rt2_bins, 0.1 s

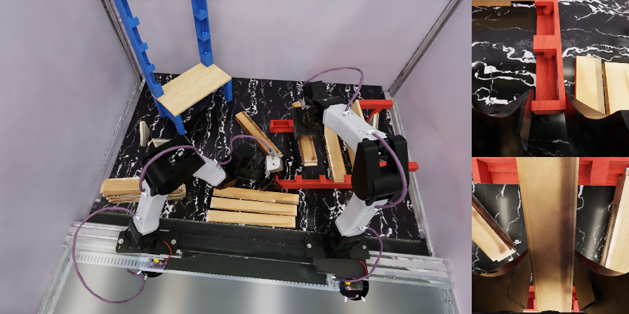R 377 -222 100, 46 3 -89, 7 -100 0, 46. L 219 -134 30, 0 -95 -31, -100 0 1, 35. Camera -193 -1 899, 51 3 -86, 3 -100 -1

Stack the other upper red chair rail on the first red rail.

0 133 138 127 128 128 135 251 128 128 128 128 128 128 255
